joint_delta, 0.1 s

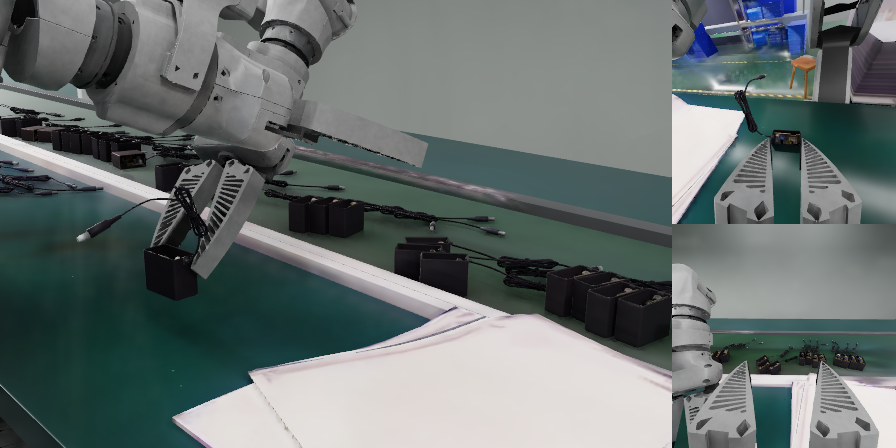R joints -128 3 8 -164 5 -17 6, 342 -248 184, 93 3 -36, 3 -100 0, 119. L joints -28 12 112 -70 -34 -34 -75, 247 -106 66, -66 -25 -71, -23 97 -13, 51. Camera -120 -776 303, 61 74 -26, 77 -64 0

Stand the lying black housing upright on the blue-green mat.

L493470550538469466523486
